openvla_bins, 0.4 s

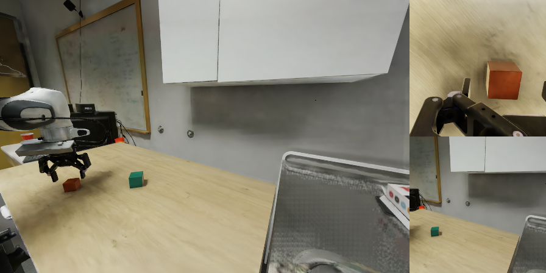R -545 174 579, -2 97 26, -96 6 -29, 88. Camera 365, 2 -97 -24

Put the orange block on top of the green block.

127 136 130 127 129 128 253
